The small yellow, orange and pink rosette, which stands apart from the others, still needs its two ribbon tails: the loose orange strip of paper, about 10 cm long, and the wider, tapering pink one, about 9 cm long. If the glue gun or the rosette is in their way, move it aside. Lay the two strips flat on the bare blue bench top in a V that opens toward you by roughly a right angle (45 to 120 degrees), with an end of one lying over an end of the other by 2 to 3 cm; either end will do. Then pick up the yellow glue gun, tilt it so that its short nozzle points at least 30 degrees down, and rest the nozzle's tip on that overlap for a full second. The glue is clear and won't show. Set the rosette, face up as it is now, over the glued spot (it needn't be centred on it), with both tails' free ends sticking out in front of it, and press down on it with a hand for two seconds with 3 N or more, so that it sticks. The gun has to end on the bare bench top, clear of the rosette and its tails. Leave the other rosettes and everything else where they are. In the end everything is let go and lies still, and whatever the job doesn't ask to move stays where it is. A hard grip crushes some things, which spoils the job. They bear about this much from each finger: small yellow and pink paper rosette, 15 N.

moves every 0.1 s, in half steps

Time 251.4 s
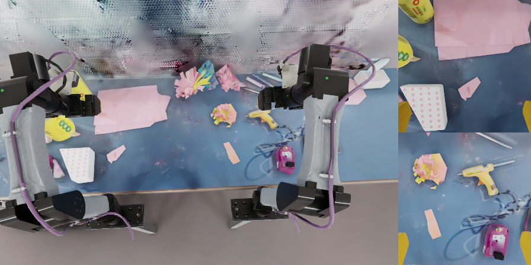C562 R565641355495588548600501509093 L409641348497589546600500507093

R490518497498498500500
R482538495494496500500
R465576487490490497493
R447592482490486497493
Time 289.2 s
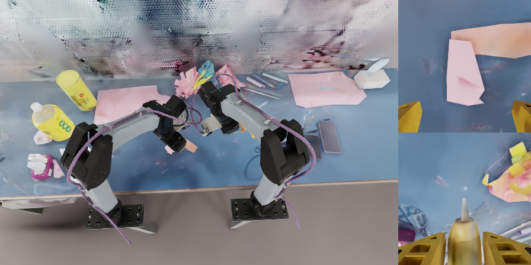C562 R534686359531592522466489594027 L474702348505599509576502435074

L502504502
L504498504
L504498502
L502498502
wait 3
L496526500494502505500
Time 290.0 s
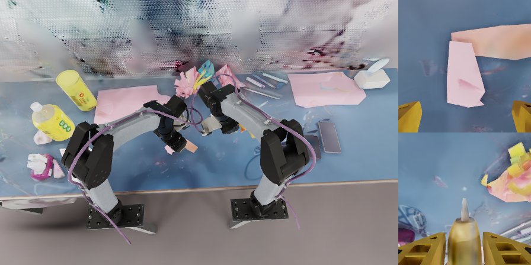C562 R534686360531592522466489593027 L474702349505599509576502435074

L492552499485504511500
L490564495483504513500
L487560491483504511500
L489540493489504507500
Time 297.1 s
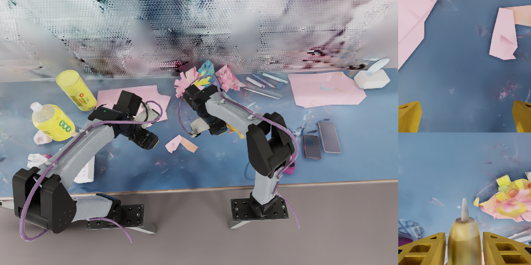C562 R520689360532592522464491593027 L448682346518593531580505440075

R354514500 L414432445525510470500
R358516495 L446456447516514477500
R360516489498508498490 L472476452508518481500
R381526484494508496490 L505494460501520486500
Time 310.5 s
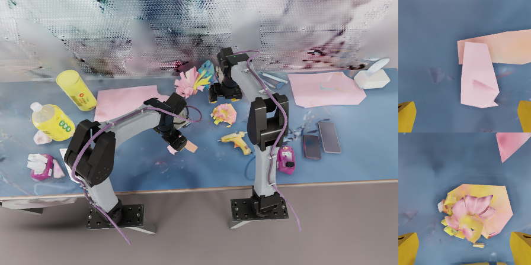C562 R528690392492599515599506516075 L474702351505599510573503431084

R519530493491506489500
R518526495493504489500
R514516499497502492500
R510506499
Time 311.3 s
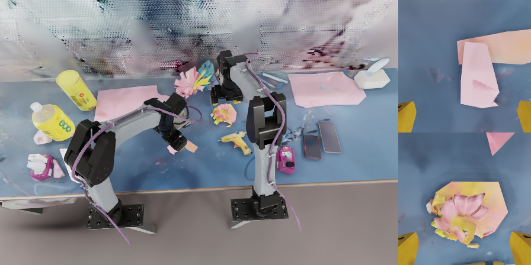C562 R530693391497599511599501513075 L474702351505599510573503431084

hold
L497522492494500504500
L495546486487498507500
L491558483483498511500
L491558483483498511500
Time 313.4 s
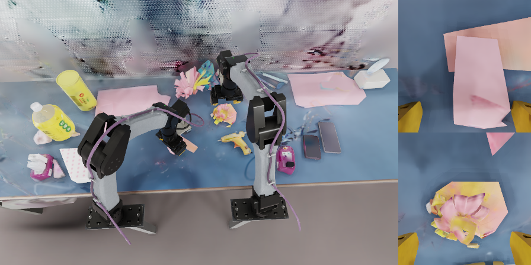C562 R530693391497599511599501513075 L473713349498600499573501432071

L496504496498500500495
L496504496
L496504496
L496504496
L496504496498500500490
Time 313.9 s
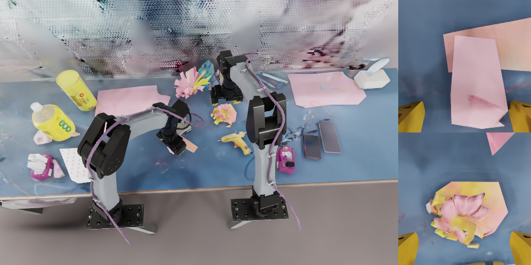C562 R530693391497599511599501513075 L473713349498600500573501432069

L496504496498500500490
L496500496498500500495
L496494494
L496494494
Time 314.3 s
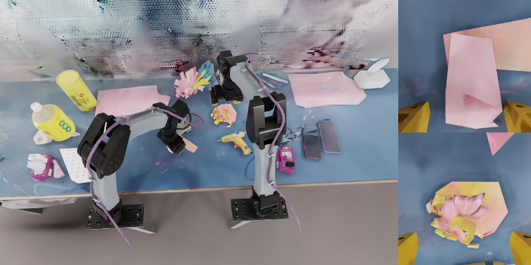C562 R530693391497599511599501513075 L473713349498600500573501432060

L494494496
L494494496498500502490
L494494496498500502490
L496494496498500502494
L496494496
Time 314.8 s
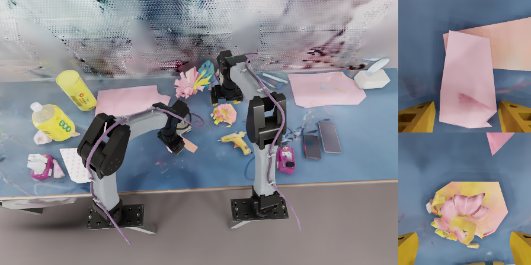C562 R530693391497599511599501513075 L473713349498600500573501432050

L496494496
L496494496
L496494496498500500491
L496494496498500500491
L498494498500500500493
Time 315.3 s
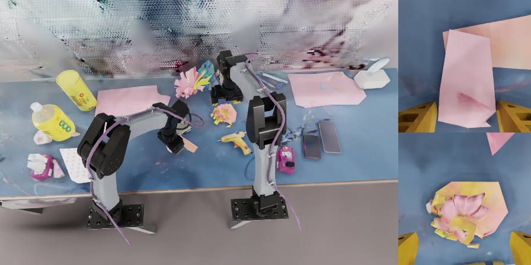C562 R530693391497599511599501513075 L473713349498600499573501431047

L498494498500500500494
L498494498500500500494
L498494498500500500504
L498494498
L500496500500500500525
L502496502502500498525
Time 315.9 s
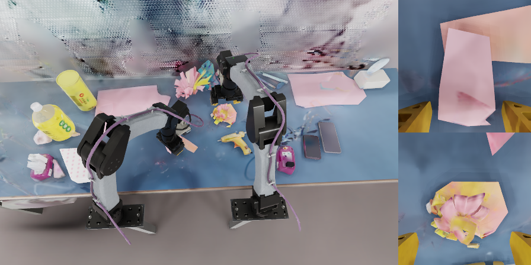C562 R530693391497599511599501513075 L472713347496600498573501431064

L504496506502500498515
L505496508
L505496506
L505496506
L509470513511500493500
L513446517517500489500
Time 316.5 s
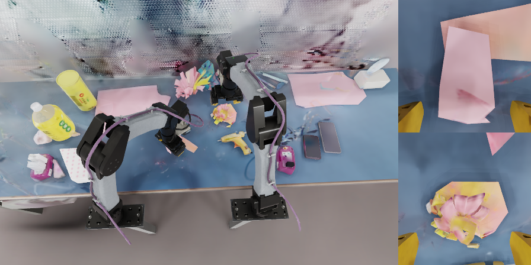C562 R530693391497599511599501513075 L472711348497600499573501431071

L514430521521500486500
L513430519521500486500
L509458515513500491500
L505482508506500496500
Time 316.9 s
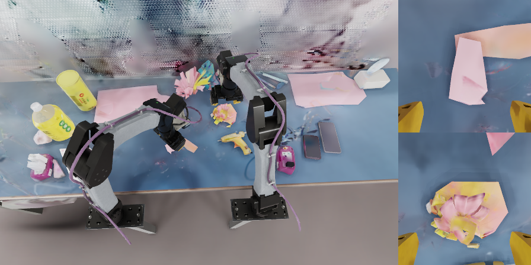C562 R530693391497599511599501513075 L474701350504599509573503432071

L504498506
L504500506
L504500506
L504500506
L504500506
L504500506
L504500506
L504502504
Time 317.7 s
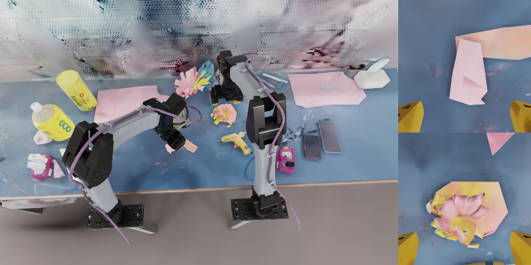C562 R530693391497599511599501513075 L474701350505599510573503432071

L502502504
L502504502
L502504500
L500506500
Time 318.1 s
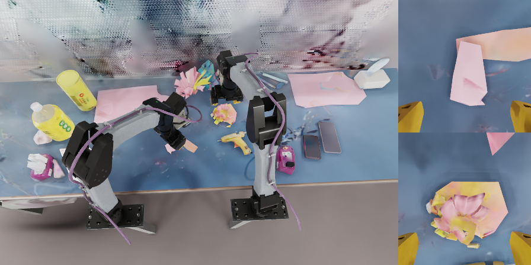C562 R530693391497599511599501513075 L474700351505599510573503432071

L500506500
L500506500
R498522496494500500500 L484478495506500495500
R496544494488500497500 L471450492515498487500
R499560492484500497500 L430422474524496478500
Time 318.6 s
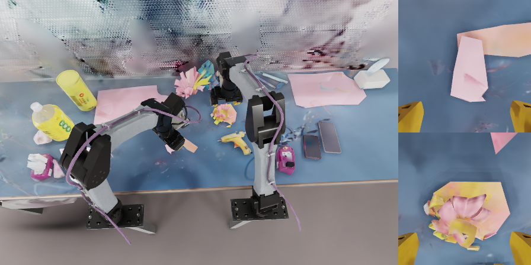C562 R530697391498600508599501513075 L472699349506599512574504433071

R499562490484500497500 L396400466530496470500
R499544492488502497500 L381396460535498467500
R498530494492502497500 L385402457535502467500
R498516498 L398420450529508468500
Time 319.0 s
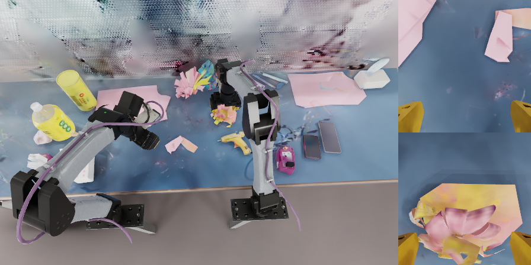C562 R530705389500600501599500513075 L450681345518593532581505441071

R496506500 L408432446524512472500
L440454451516516477500
R496498500 L469472457511520483500
L501490466505522486500
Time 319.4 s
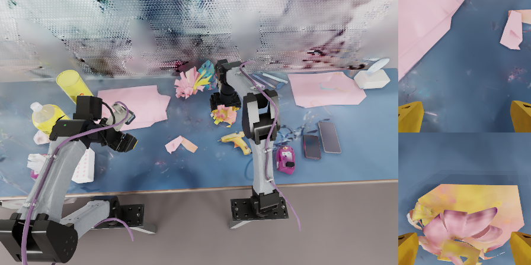C562 R531705389501600500599499513075 L436673340525588540582503443071

L514498475503520490500
R498498500502500500495 L518500481503514492500
R498500502502502500495 L515500487505512492500
R500500502500502500495 L513498489505510492500
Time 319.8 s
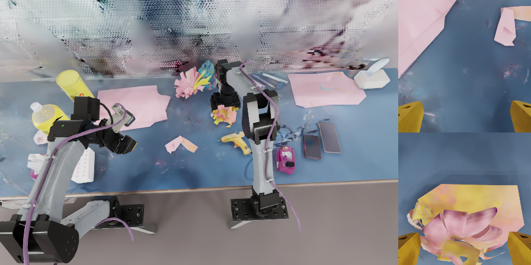C562 R531705389501600500599499513071 L437673339528588539580501439071

R500500502500502500495 L513498489505508492500
R500500502500500500495 L509498491504506494500
R498500502502500500495 L504498494
R500500502500500500495
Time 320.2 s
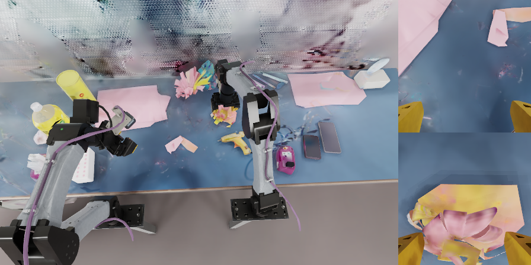C562 R530705389501600500599499512064 L438672337532586539578500437071

R500500502500500500495
R500500502500500500495
R500500502500500500495
R500500502500500500495
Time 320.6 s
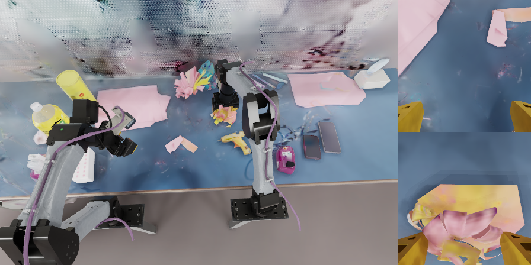C562 R531705389501600500599499512058 L438672337532586539577500437071

R500500502502500500495
R500498502502500500495
R498498502502500500495
R500498502502500502495
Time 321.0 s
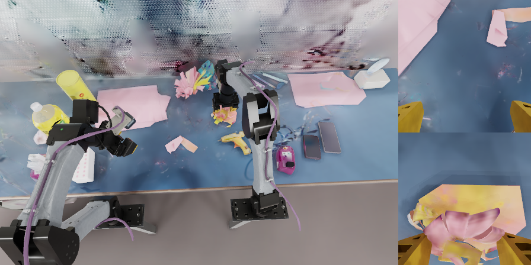C562 R530706389501600500599499512052 L438672337532586539577500437071

R500498502502500502495
R498498502502500500495
R498498500502500500495
R500498502502500500495
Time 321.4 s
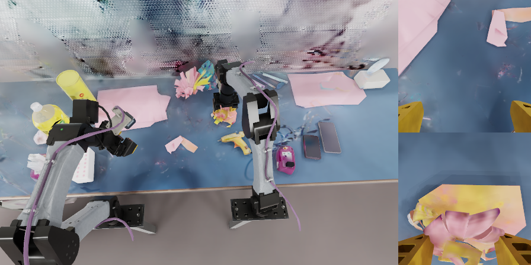C562 R530706389501600500599499512048 L438672337532586539577500437071

R500498500500500500495
R498466502508500503509
R498434506518498505500
R464406493523482508500
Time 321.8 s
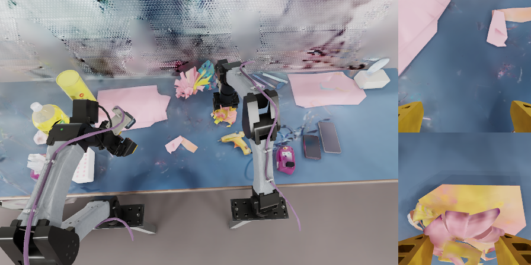C562 R530704389500600502599500512048 L438672337532586539577500437071

R432380478529466508500
R389400455524444506500
R359436432516426503500
R352472418506418498500
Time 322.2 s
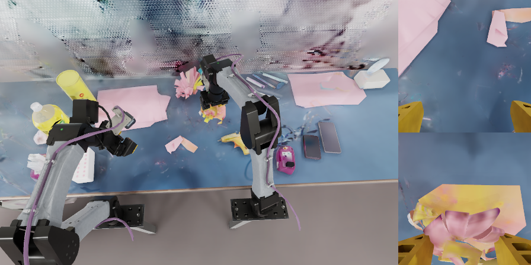C562 R516692384495599512595501532048 L438672337532586539577500437071

R358488414502416494500
R364484421504416496500
R364484423504416496500
R375498434502422494500
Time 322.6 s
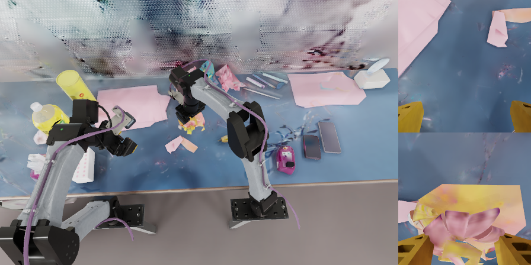C562 R489691370491599512570498572048 L438672337532586539577500437071

R389520439497428490500
R440552453487452483500
R481568466484470481500
R508546481485484485500
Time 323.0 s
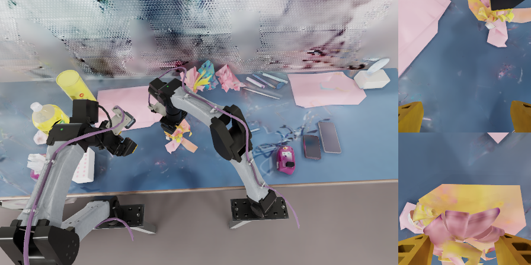C562 R477698364493600506551498586048 L438672337532586539577500437071

R513520489491490489500
R511502493495492494500
R509498493496494494500
R509498493496494494500
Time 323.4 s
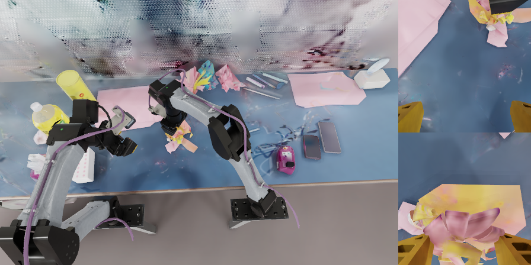C562 R477700363494600505549498587048 L438672337532586539577500437071

R509498493496494494500
R508498495496496496500
R504500496
R504504496
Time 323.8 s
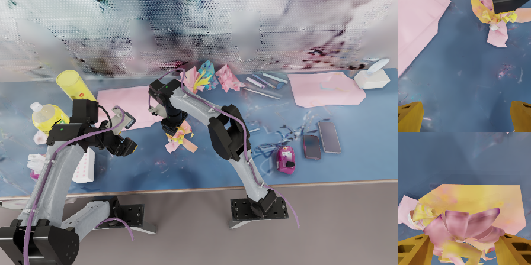C562 R478699363496600504548499588048 L438672337532586539577500437071

hold
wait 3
R500510500498500498500
R502518498496500496500
R502526498494500496500
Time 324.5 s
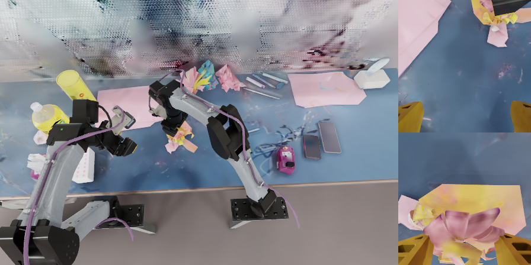C562 R478700362497600502547499588048 L438672337532586539577500437071

R502526498494500496500
R500514498
hold
R500496502
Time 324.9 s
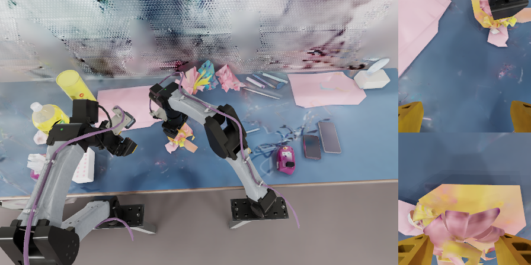C562 R479704362500600500547500588048 L438672338532586539577500437071

R500494502
R500496502
R500494502
R500496502502500500528
R500496502502500500528
R500496500502500500515
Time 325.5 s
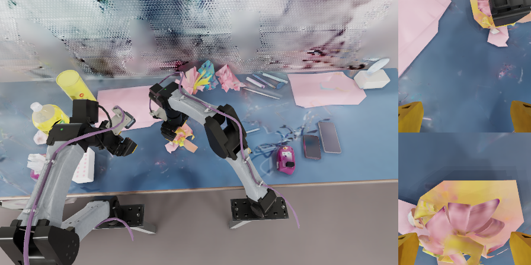C562 R479704362500600500547500588075 L438672338532586539577500437071

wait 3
R498482502504500504500
R496466504505502506500
R494454504507500509500
R494442505511500511500
R494444505511500511500
R494448505509502511500
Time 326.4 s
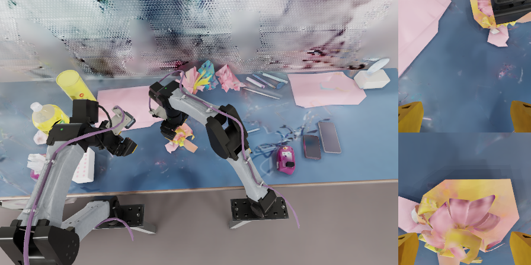C562 R478701362498600502547499588075 L438672338532586539577500437071

R496460504507502509500
R496470504505502506500
R496472504505500506500
R496472502505500506500
R498474502506500504500
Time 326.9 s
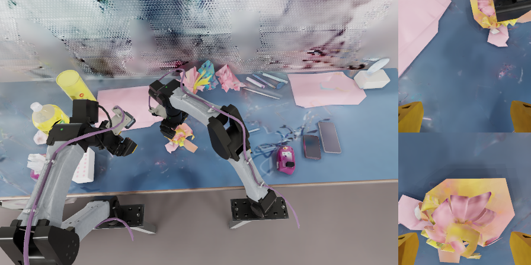C562 R478699362496600503547499588075 L438672338532586539577500437071

R498480502
R500492502
hold
R500506500
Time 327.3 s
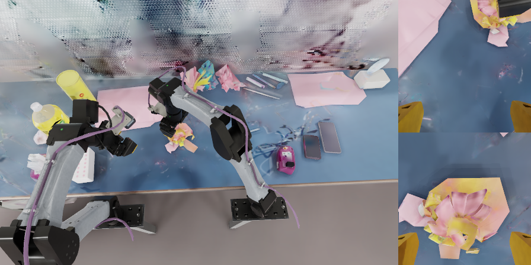C562 R478696363495600505547498588075 L438672338532586539577500437071

R500506500
R500504500
R500504500
R500504500
R500504500
R500504500
R500504502
R502504500
R500504500498500500460
R500504500498500500460
R500504500498500500473
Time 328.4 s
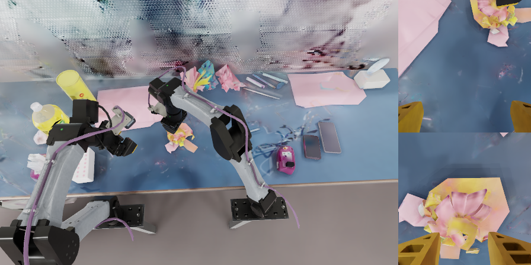C562 R478696363495600505547498588035 L438672338532586539577500437071

R500504500498500500493
hold
R500504498
R500506498
R500506498
R502520498496500496500
R502536496495500494500
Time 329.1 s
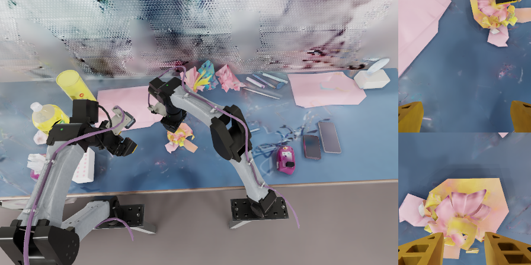C562 R478696363495600505547498588030 L438672338532586539577500437071

R504546496493500491500
R504548494493500491500
R504542496495500494500
R502538496496500496500
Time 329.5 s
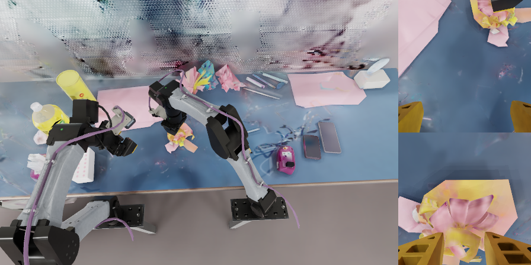C562 R478701362498600502547499588030 L438672338532586539577500437071

R502536496
R502540496
R500538498
R498532500
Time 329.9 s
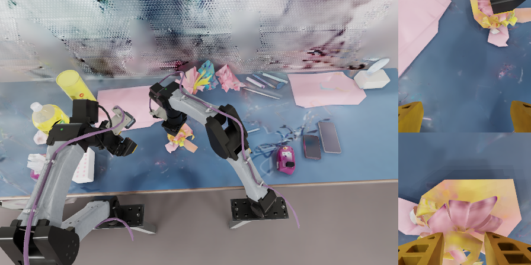C562 R478703362499600501547500588030 L438672338532586539577500437071

R498528500
R498528500
R500528500
R500526500
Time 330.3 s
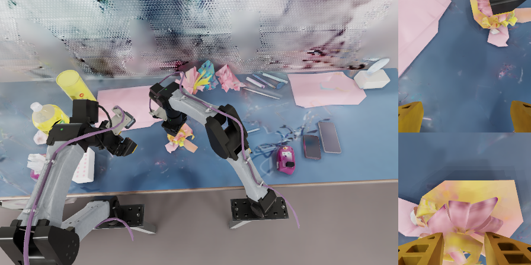C562 R478703362498600501547500588030 L438672338532586539577500437071

R502524498
R504524498
R502524498
R502524498
R502524498
R504524498
R504524498
R504524498
R502524498
R502524498
R502524498
R504524498
R504524498
R504524498
R502524498
R502524498
R502524498
R504524498
R504524498
R502524498
R502524498
R502524498
R504524498
R504524498
R504524498
R502524498
R502524498
R502524498
R504524498
R504524498
R504524498
R502524498
R502524498
R502524498
R504524498
R504524498
R504524498
R502524498
R502524498
R502524498
R504524498
R504524498
R504524498
R502524498
R502524498
R504524498
R504524498
R504524498
R502524498
R502524498
R502524498
R504524498
R504524498
R504524498
R502524498
R502494498
R504464498
R500440502504500502500
R500418502507500507500
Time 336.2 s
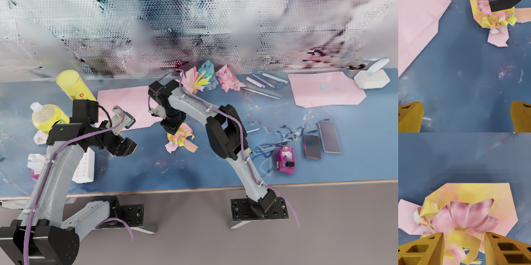C562 R477701363497600502547500588030 L438672338532586539577500437071

R506396495513500515509
R513368489518500522509
R524344476523500536540
R535338467524500546536
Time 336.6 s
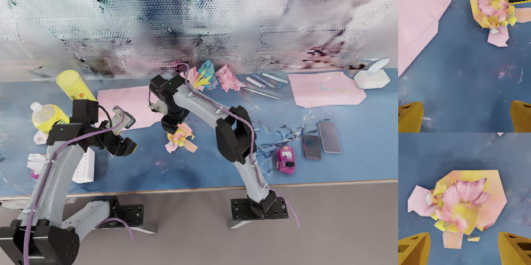C562 R480688360490599507547499588064 L438672338532586539577500437071

R533366469523500544539
R520392482521498542521
R500430498516496531511
R492456501510496521500
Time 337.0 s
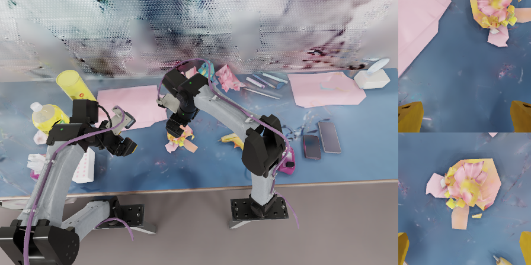C562 R485676355477596513549500587092 L438672338532586539577500437071

R489466507509496515500
R492468505509498513500
R494470504509498511500
R496470504509498511500
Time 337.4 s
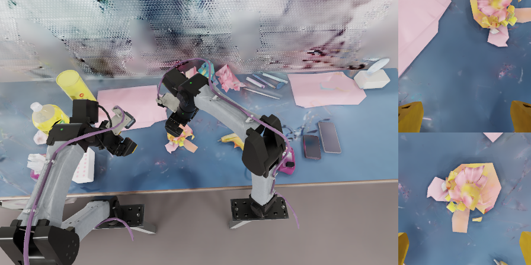C562 R484675356474596513548501588092 L438672338532586539577500437071

R498470502507498511500
R498472502507498509500
R498482502506498504500
R500496502
